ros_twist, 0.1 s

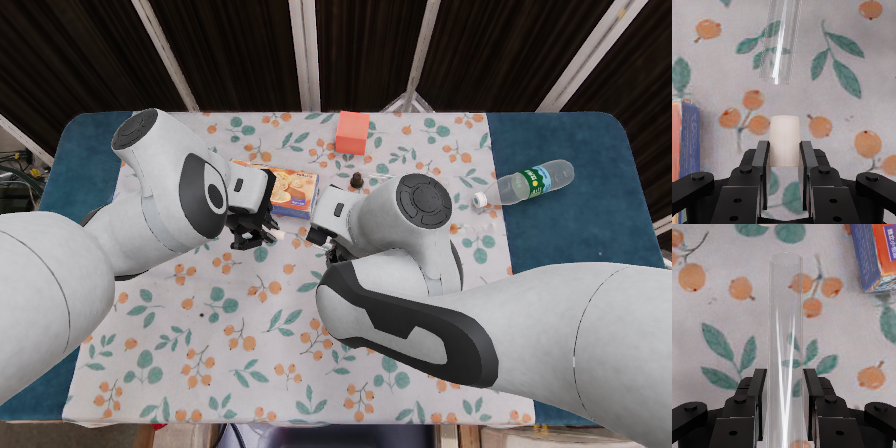R 469 -14 130, 13 31 -94, 95 -32 2, 19. L 499 111 133, -5 -36 -93, -98 20 -2, 15. Camera 235 -23 852, 36 1 -93, 2 -100 0

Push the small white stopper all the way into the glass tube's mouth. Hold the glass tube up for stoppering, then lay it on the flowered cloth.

right_twist: {linear: {x: 0.000, y: 0.000, z: 0.000}, angular: {x: 0.00, y: 0.03, z: -0.04}}
right_gripper: {position: 0.000}
left_twist: {linear: {x: -0.002, y: 0.003, z: 0.000}, angular: {x: 0.00, y: 0.00, z: 0.00}}
left_gripper: {position: 0.000}
